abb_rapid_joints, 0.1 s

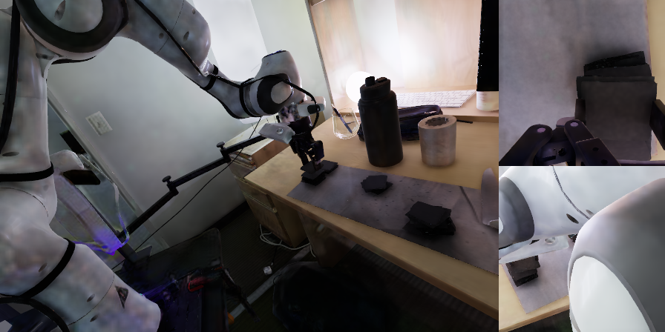R joints 19 35 9 -109 -8 143 14, 557 291 62, -1 0 -100, -29 96 0, 54. Camera 387 -373 457, -1 91 -42, 91 -17 -38
MoveAbsJ [18.6,34.5,9.0,-109.3,-8.2,143.3,14.1], vmax, fine, tool0;
g_MoveTo 54.0;

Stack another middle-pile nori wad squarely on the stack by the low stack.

MoveAbsJ [18.4,35.7,10.0,-109.9,-10.3,145.3,7.7], vmax, fine, tool0;
g_MoveTo 14.3;
